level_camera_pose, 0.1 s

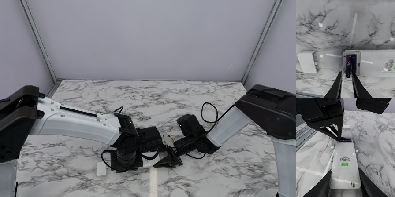R 32 625 375, -87 47 -16, -18 0 98, 54. L -73 610 332, -9 98 18, 98 5 17, 20. Camera 638, 1 65 76, 100 -1 0
R508656344413547484482500598054 L482653333491598518598505517020

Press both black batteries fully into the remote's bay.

R508656344413547484482500598014 L483649333495598521598501519019
